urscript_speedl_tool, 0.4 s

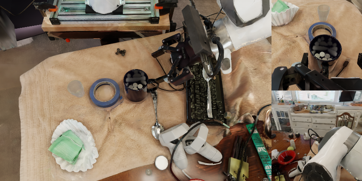R 61 489 324, -79 61 -7, -10 -1 99, 87. Camera 641, 1 89 45, 100 -1 0

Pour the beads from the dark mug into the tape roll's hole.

speedl(in_tool([-0.034, 0.000, 0.009, 0.01, 0.22, 0.04]), a=5)
rq_move(1)
